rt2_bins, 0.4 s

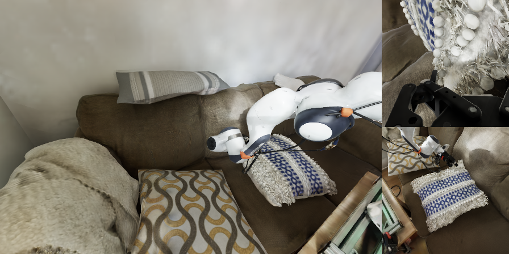R 630 -57 264, 10 -89 -45, 10 46 -88, 89. Camera 148 672 937, 69 -45 -57, -51 -86 6

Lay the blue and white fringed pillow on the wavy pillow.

0 128 128 128 127 127 128 0
